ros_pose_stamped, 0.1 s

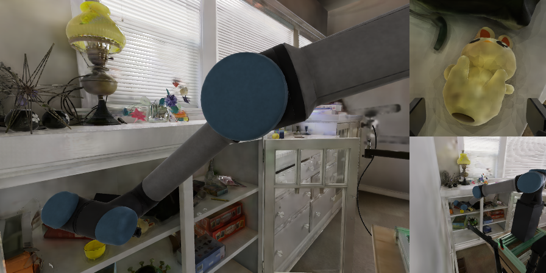R 790 220 35, 30 -69 -66, -92 -39 0, 85. Camera 193 554 421, 61 -79 -11, -79 -61 -2
pose: {position: {x: 0.7903, y: 0.2204, z: 0.0351}, orientation: {x: 0.760, y: -0.501, z: 0.346, w: 0.228}}
gripper: {position: 0.0849}

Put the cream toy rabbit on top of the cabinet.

pose: {position: {x: 0.7935, y: 0.2138, z: 0.0287}, orientation: {x: 0.759, y: -0.502, z: 0.345, w: 0.228}}
gripper: {position: 0.0450}
